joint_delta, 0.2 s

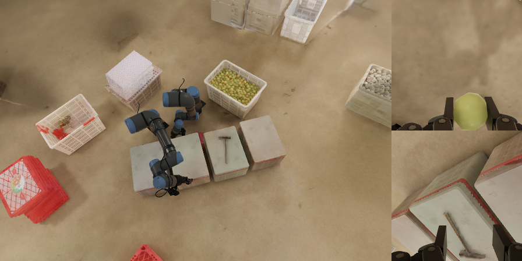R joints -109 -121 -57 -92 127 47, 709 -259 500, 6 60 -80, -78 -46 -41, 43. L joints -138 -130 -151 14 68 -100, 131 -155 29, -16 -34 -93, 90 -43 0, 29. Camera 1175 -363 2165, -41 19 -89, 54 84 -7

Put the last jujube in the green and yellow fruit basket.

R500500500500500500499 L511543489464499511471
